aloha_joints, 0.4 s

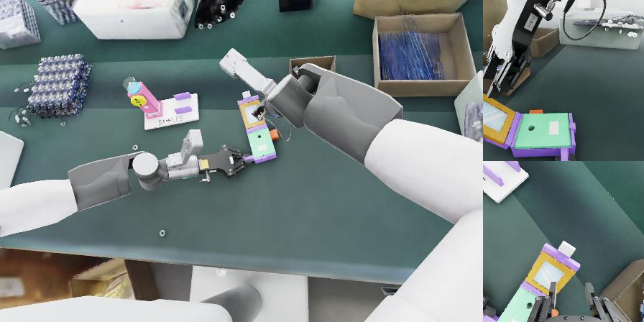R joints 76 46 -98 -91 75 39 -6, 535 -117 95, 47 30 -83, 71 -68 15, 38. L joints -50 33 100 -77 -53 -13 -14, 413 -67 16, 27 -87 -41, -96 -29 1, 10. Camera 152 -204 737, 33 19 -92, 6 -98 -18
[-0.881, 0.575, 1.750, -1.348, -0.927, -0.222, -0.245, 0.14, 1.326, 0.798, -1.714, -1.589, 1.304, 0.687, -0.096, 0.54]

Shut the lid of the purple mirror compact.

[-0.881, 0.575, 1.750, -1.348, -0.927, -0.222, -0.245, 0.00, 1.176, 0.776, -1.578, -1.670, 1.553, 0.557, -0.509, 0.54]
